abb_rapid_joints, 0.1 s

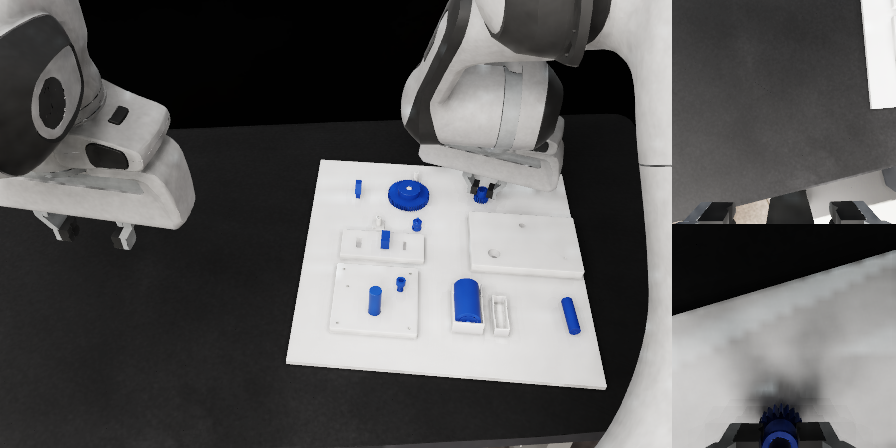R joints 9 40 -11 -113 15 152 58, 603 -278 29, 0 0 -100, -44 -90 0, 15. L joints -4 -31 -6 -163 -4 132 53, 332 191 257, 0 0 -100, -26 -97 0, 43. Camera -121 3 710, 70 -6 -71, -8 -100 0
T_ROB_R: MoveAbsJ [9.4,40.2,-11.4,-112.6,15.3,151.7,58.5], vmax, fine, tool0;
T_ROB_R: g_MoveTo 14.7;
T_ROB_L: MoveAbsJ [-4.3,-31.0,-6.1,-162.7,-4.1,131.8,53.2], vmax, fine, tool0;
T_ROB_L: g_MoveTo 42.6;

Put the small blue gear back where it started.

T_ROB_R: MoveAbsJ [9.5,39.8,-11.5,-112.9,15.2,151.6,58.5], vmax, fine, tool0;
T_ROB_R: g_MoveTo 32.1;
T_ROB_L: g_MoveTo 43.3;
